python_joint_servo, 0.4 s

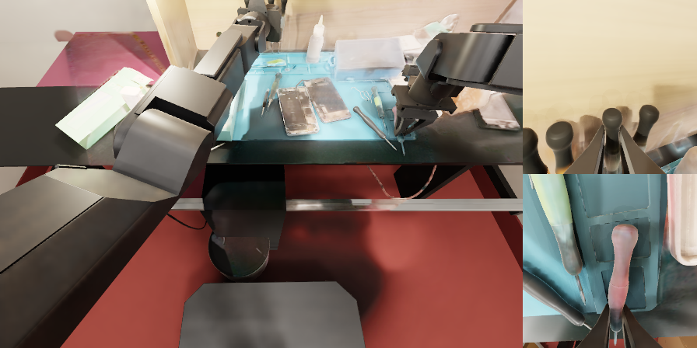R joints -78 47 98 -91 -103 -50 68, 557 -286 18, -11 2 -99, -13 -99 -1, 12. L joints 57 7 -22 32 20 -4 -3, 872 -6 116, 93 -36 -10, -35 -93 10, 14. Torso joints 120. Base. Camera 219 26 419, 50 0 -86, -1 -100 -1
right.servo_j([-1.353, 0.817, 1.716, -1.596, -1.801, -0.879, 1.190])
right.gripper.move(0.012)
left.servo_j([0.990, 0.125, -0.381, 0.552, 0.342, -0.062, -0.059])
left.gripper.move(0.014)
torso.move(0.120)
base.move(0.000, 0.000, 0.000)

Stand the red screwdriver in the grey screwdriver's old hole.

right.servo_j([-1.367, 0.817, 1.719, -1.597, -1.802, -0.893, 1.197])
right.gripper.move(0.000)
left.servo_j([0.989, 0.121, -0.379, 0.574, 0.344, -0.060, -0.077])
left.gripper.move(0.000)
